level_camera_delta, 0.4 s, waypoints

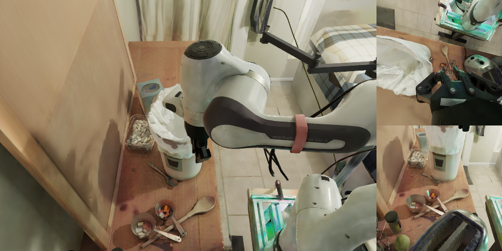R 27 609 445, 0 100 4, 24 4 -97, 31. Camera 941, 0 74 67, 100 0 0

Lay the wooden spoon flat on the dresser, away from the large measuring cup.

R492667467500474502499
